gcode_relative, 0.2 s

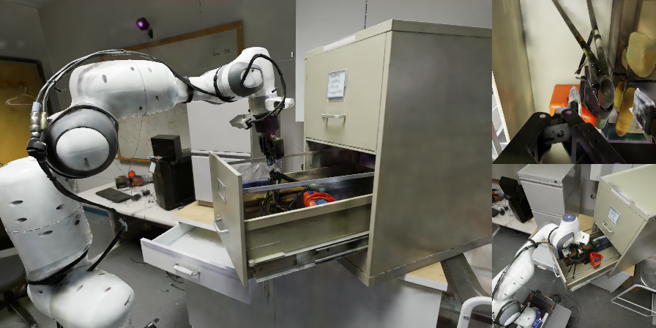R 509 -206 378, 11 -11 -99, 64 77 -2, 59. Camera -159 -539 586, 81 53 -24, 54 -84 -5

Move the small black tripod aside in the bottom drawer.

G91 G1 X1.3 Y-0.7 Z-5.8 A0.0 B0.0 C0.0 S57.7
